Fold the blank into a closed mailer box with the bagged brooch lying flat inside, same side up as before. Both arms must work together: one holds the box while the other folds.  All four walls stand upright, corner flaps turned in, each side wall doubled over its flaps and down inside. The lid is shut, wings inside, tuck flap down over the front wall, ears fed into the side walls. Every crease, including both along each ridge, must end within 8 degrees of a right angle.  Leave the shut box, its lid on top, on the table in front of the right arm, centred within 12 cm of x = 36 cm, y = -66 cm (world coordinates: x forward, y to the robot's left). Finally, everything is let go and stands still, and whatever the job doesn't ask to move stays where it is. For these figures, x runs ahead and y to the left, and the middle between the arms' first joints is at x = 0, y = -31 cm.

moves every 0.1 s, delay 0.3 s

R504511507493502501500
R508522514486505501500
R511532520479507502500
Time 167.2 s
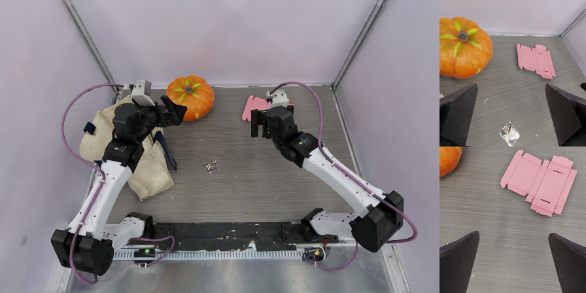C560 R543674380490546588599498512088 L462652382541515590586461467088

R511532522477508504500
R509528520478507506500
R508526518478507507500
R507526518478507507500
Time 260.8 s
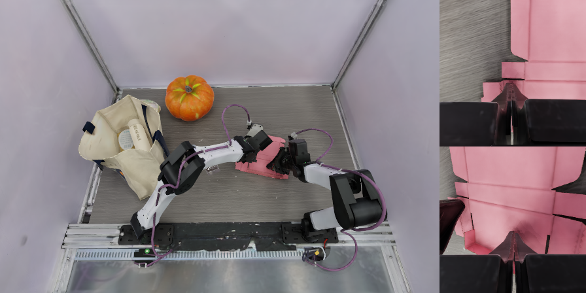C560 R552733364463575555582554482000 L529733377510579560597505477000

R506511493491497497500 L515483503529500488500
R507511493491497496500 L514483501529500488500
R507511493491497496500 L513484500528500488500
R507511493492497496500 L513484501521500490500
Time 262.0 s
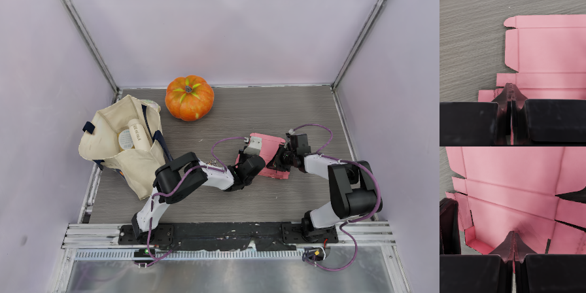C560 R552733365457578545582554483000 L532727377521536591597502477000

R507511493495501496500 L501506499
R507511493495501495500 L500503500
R507510493496501495500
R507510493496501496500 L501498501
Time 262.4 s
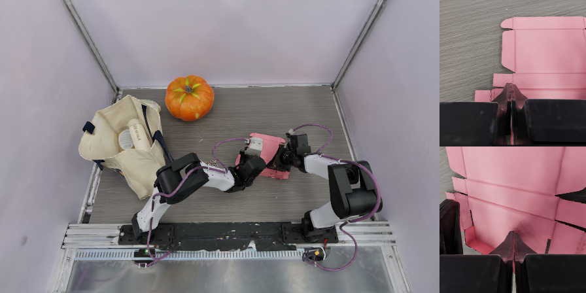C560 R552733365457578545582554483000 L533727376521536591597501477000

R507511493495501496500 L501498501
R507511493496501495500 L501498501
R507511493495501495500 L501498501
R507511493495501495500 L501498501
R507511493496501495500
R507511493496501496500 L501498501
R507510493496501496500
R507510493496500495500
R507511493495501495500
R507511493495501496500
R507510493496501496500
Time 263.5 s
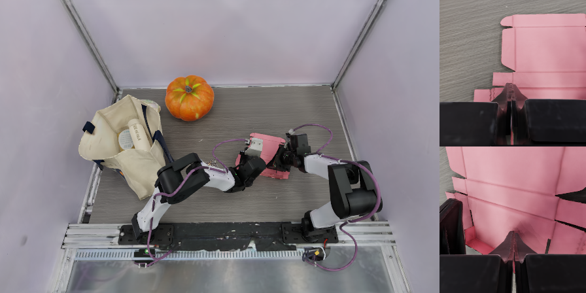C560 R552733365457578545582554483000 L533728376521536591597502477000

R507511493496501495500
R507511493495501495500 L500500499500500500524
R507511493495501495500 L500500499500500500524
R507511493495501495500 L500500499500500500519
R507511493496501495500
R507510493496501496500
R507511493495501495500
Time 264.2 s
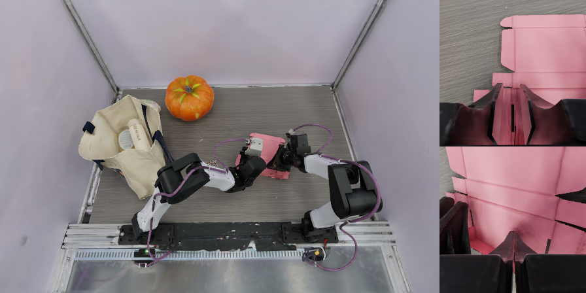C560 R552733365457578545582554483000 L533728376521536591597502477024

R507511493495501495500
R507511493496501496500
R507510493496501496500
R507511493495501495500
R507511493495501495500
R507511493496501495500
R507510493496501496500
R507511493495500496500
R507511493495501495500
R507511493495501495500 L499498503493500498510
R507510493496501495500 L498495505485501497510
R507510493496501495500 L498491508479501495508
R507511493496501495500 L498485510475502492500
R507511493496501495500 L496481511474501490500
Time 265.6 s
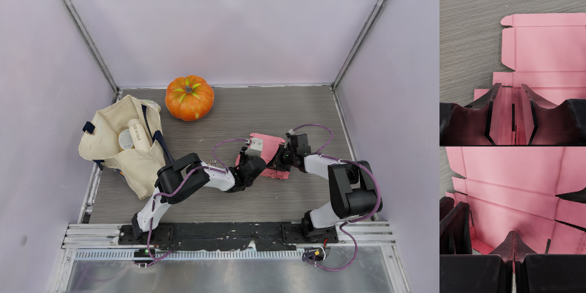C560 R552733365457578545582554483000 L533729376521538590597502477030

R507511493496501495500 L496483507473502491500
R507511493495501495500 L496492502473504492500
R507511493496501495500 L496500498473506493500
R507511493496501495500 L495504496474506494500
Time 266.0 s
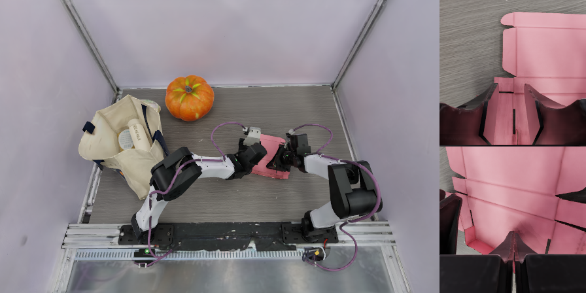C560 R552733365457578545582554483000 L532726380523554581597493478034

R507511493496501495500 L496504497475506494500
R507511493496501495500 L498504499476507493500
R507511493496501495500 L498508499476507494500
R507511493495501495500 L497514498475507495500
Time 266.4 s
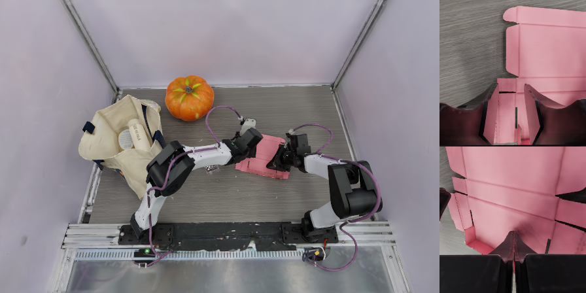C560 R552733365457578545582554483000 L531725382528569566596483478034

R507511493495501495500 L495520496473507496500
R507511493496501495500 L496519493479506497500
R507510493496501495500 L497515491485504498500
R507511493496501495500 L498511490490503499500
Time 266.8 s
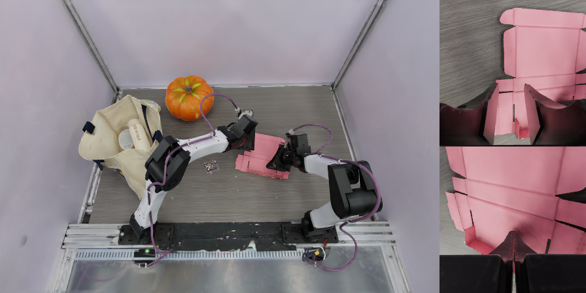C560 R552733365457578545582554483000 L531723385535578552593472478034

R507511493496501495500 L502507492493502499500
R507511493495501495500 L502506495495501498500
R507511493496501495500 L502505498496501498500
R507511493495501495500 L501506498497501499500
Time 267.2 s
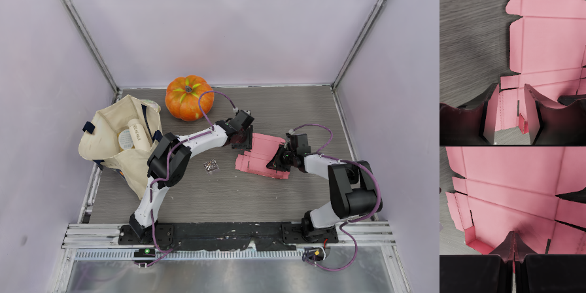C560 R552733365457578545582554483000 L529726384537583541593469479034

R507511493496501495500 L500505500
R507511493496501495500 L499503501
R507511493496501495500 L499499502
R507511493495501495500 L499497503
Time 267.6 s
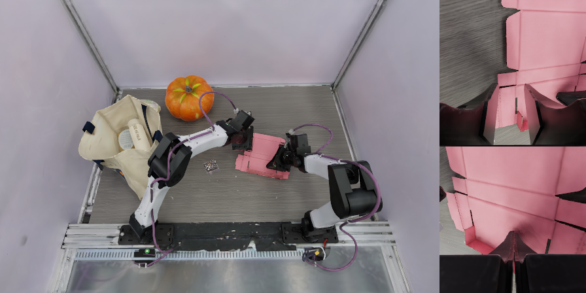C560 R552733365457578545582554483000 L530727382538584538592468479034

R507511493495501495500 L499497503
R507510493496501495500 L500498502
R507511493496501495500
R507511493496501495500
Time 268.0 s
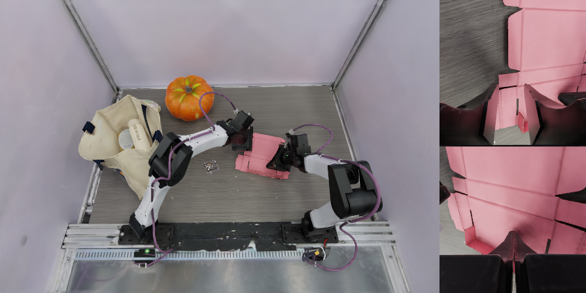C560 R552733365457578545582554483000 L530728383538585537592467479034

R507511493496501495500
R507511493495501495500 L500502500501500505500
R507511493495501495500 L500505500502500510500
R507511493496501495500 L500507500503500511500
R507511493496501495500 L498513498503501515500
R507511493496501495500 L495518493503501518500
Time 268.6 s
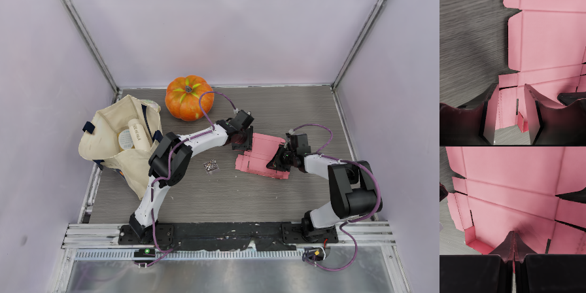C560 R552733365457578545582554483000 L530727383538585537592468479034

R507511493496501495500 L496517493503502517500
R507511493496501495500 L496513493502502514500
R507511493496501495500 L494509494501502510500
R507511493495501495500 L494506496501502507500
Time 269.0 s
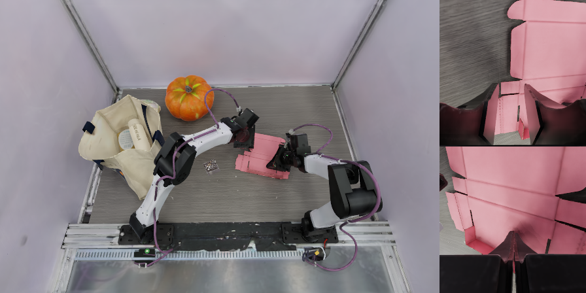C560 R552733365457578545582554483000 L530728385529587540595477480034

R507511493495501495500 L495505496501502505500
R507511493496501495500 L497505496501502505500
R507510493496501495500 L497504497501501504500
R507511493495501495500 L498504497
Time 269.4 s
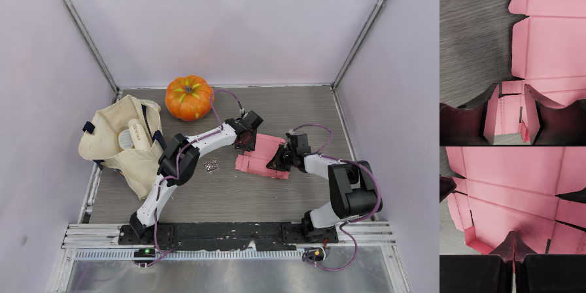C560 R552733365457578545582554483000 L530730384524588541596483479034

R507511493495501495500 L500503497
R507511493496501495500 L501503498
R507511493496501495500 L500503499
R507511493496501495500 L500503500
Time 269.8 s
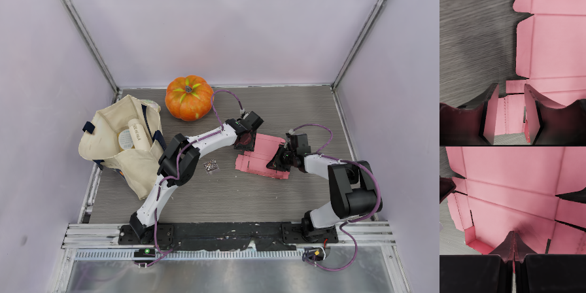C560 R552733365457578545582554483000 L529730384521588542597487478034

R507511493496501495500 L500502500
R507510493496501495500
R507511493495501495500
R507511493495501495500
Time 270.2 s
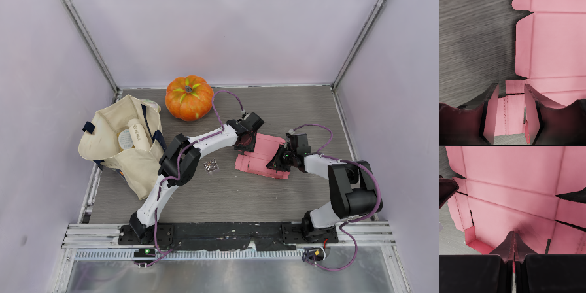C560 R552733365457578545582554483000 L529731384521589541597488478034

R507511493496501495500 L500500500
R507511493496501495500 L501502499
R507511493495501495500 L501504499
R507510493496501495500 L501505499
R507511493496501495500 L501506499
R507511493496501495500 L502508499
R507511493496501495500 L502509498
R507511493495501495500 L502510498
R507511493495501495500 L502511498
R507511493496501495500 L502511498
R507511493496501495500 L502511498
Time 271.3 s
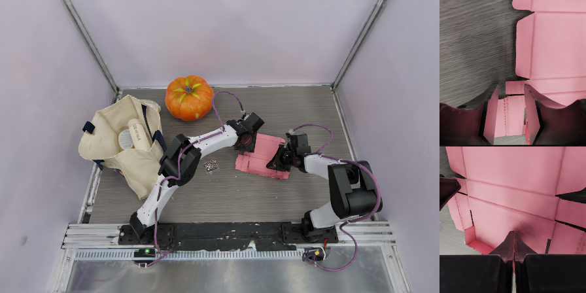C560 R552733365457578545582554483000 L529732384521589541597488478034

R507511493496501495500 L502511498
R507511493495501495500 L502509498
R507511493495501495500 L502509498
R507511493496501495500 L501509498
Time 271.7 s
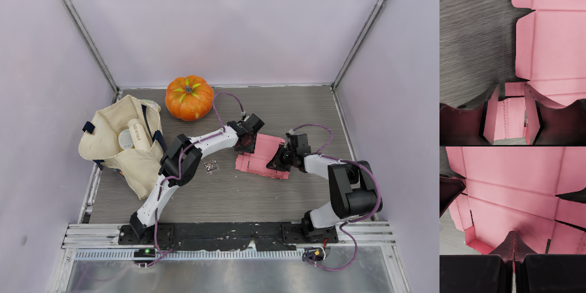C560 R552733365457578545582554483000 L529733383521589541597488477034

R507511493496501495500 L501509498
R507511493496501495500 L500500500
R507511493495501495500
R507511493496501495500
R507511493496501495500
R507511493495501495500 L502500499
R507511493495501495500 L505500498
R507511493496501495500 L508500497
R507510493496501495500 L510500497
R507511493496501495500 L510500497
R507511493496501495500 L507500497
R507511493496501495500 L504500497
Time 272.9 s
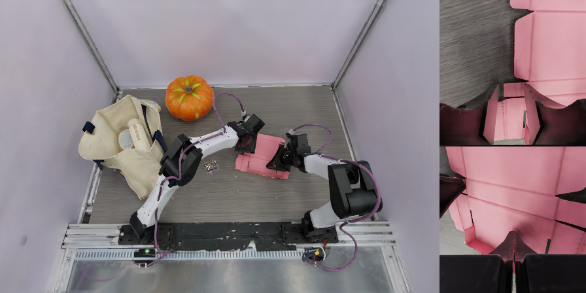C560 R552733365457578545582554483000 L530733383521588542597488477034

R507511493495501495500 L503500497
R507511493495501495500 L503499498
R507511493496501495500 L503498498
R507511493496501495500 L503498497
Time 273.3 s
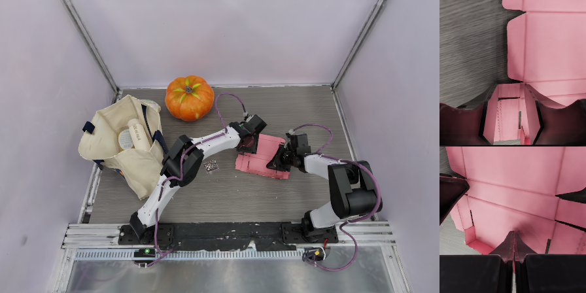C560 R552733365457578545582554483000 L531733383521588542597488477034

R507511493495501495500 L503497497
R507511493495501495500 L503495497500501498500
R507511493496501495500 L504494497499501497500
R507511493496501495500 L504493497499501496500
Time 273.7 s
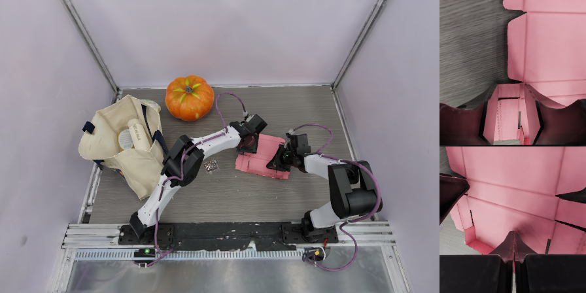C560 R552733365457578545582554483000 L531733383520589542597488478034

R507511493495501495500 L504492497499501495500
R507510493496501495500 L504492498499501495500
R507511493496501495500 L504492498499501495500
R507511493496501495500 L504492498499501495500
R507511493495501495500 L504492498499501495500
R507511493495501495500 L504492498499501495500
R507510493496501495500 L503492498499501495500
R507510493496501495500 L504493497499501496500
R507511493496501495500 L504493497499501496500
R507511493496501495500 L503493498
R507510493496501495500 L503493498
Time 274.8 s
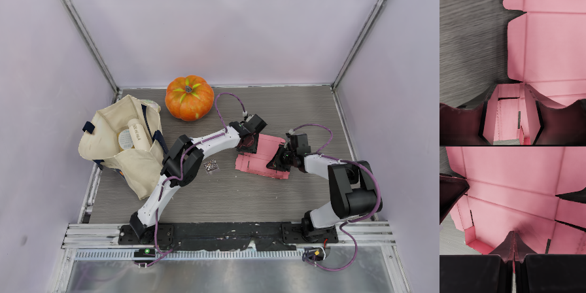C560 R552733365457578545582554483000 L531733383521588542597487478035

R507511493496501495500 L503494498
R507511493496501495500 L503494498
R507511493495501495500 L503494498
R507511493496501495500 L503494498
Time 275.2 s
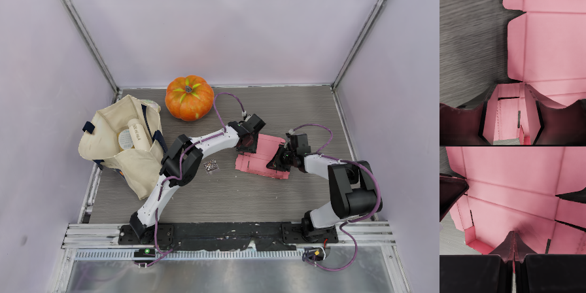C560 R552733365457578545582554483000 L531733383523588541596485478035

R507511493496501495500 L503495498
R507511493496501495500 L503496499
R507511493495501495500 L502498499
R507511493495501495500 L502500499
R507510493496501495500 L502501499
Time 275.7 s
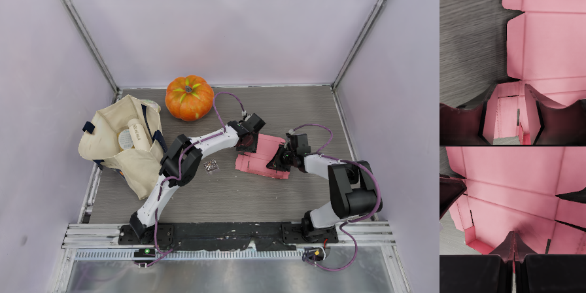C560 R552733365457578545582554483000 L531732383523588541596484478035

R507511493496501495500 L502501499
R507511493495501495500 L502501500
R507511493496501495500
R507511493496501495500
R507511493496501495500
R507511493495501495500
R507511493496501495500 L502498499499500496500
R507511493496501495500 L503496499498501491500
R507511493495501495500 L504493499497501486500
R507511493495501495500 L504491499496501482500
R507511493496501495500 L505491499495501482500
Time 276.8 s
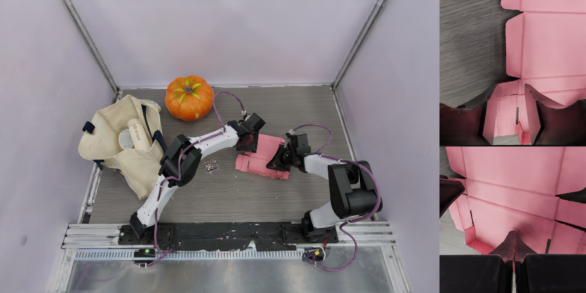C560 R552733365457578545582554483000 L532731383524588541596484478035

R507510493496501495500 L505494501496501484500
R507511493496501495500 L498496510499498488500
R507511493496501495500 L493498514501497491500
R507511493496501495500 L490498517503495494500
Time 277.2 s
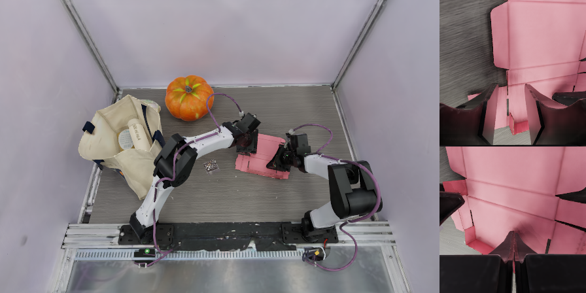C560 R552733365457578545582554483000 L535729379539585534592467477035

R507511493495501495500 L488497521504495497500
R507511493496501495500 L488497523505494499500
R507511493496501495500 L487499522505494500500
R507511493495501495500 L489501522506494504500
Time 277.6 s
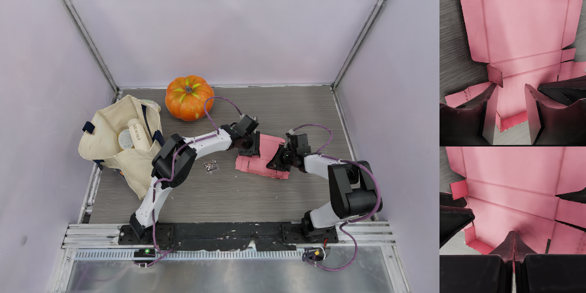C560 R552733365457578545582554483000 L539729376550582528587456477035

R507511493495501495500 L490504521507494507500
R507511493496501495500 L489504521507494508500
R507511493496501495500 L490506522508494512500
R507511493496501495500 L490511520508494516500
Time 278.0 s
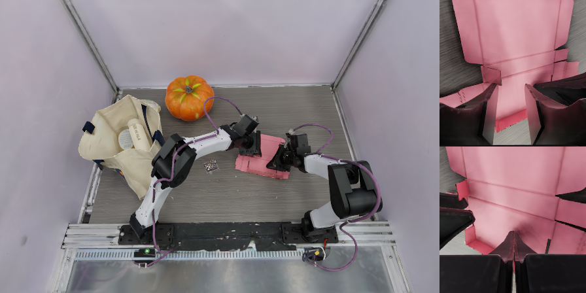C560 R552733365457578545582554483000 L540728376552581528585453477035

R507511493495501495500 L490517517508494520500
R507511493495501495500 L485525516506494519500
R507511493495501495500 L478532515504494521500
R507511493496501495500 L472533517504494522500
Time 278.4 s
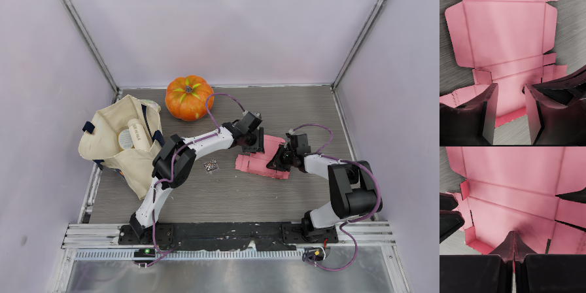C560 R552733365457578545582554483000 L544722377551579533586455475035

R507511493496501495500 L475529519506494522500
R507511493495501495500 L475526520507494522500
R507511493495501495500 L475526519507495524500
R507511493496501495500 L475527516507496525500
